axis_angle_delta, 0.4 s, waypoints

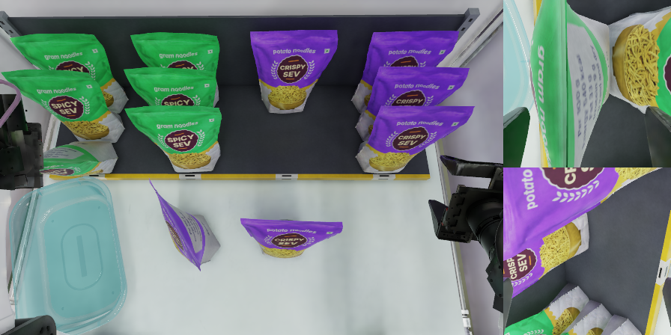R 352 -349 328, 69 -20 -69, -71 -2 -70, 85. L 407 432 285, 29 63 -72, 92 1 39, 66. Camera 181 -22 902, 32 2 -95, 2 -100 -1

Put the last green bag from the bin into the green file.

right position: 0.0 0.0 0.0; gripper: 8.6
left position: 5.3 -0.6 0.0; rotation: -0.07 -0.99 -0.09 6.5; gripper: 8.5
